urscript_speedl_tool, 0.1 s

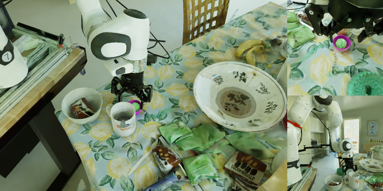R -47 710 535, -7 98 -19, -96 -1 29, 77. Camera 749, 0 77 63, 100 0 0

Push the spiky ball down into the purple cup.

speedl(in_tool([0.002, -0.004, -0.006, 0.00, 0.00, 0.00]), a=5)
rq_move(20)
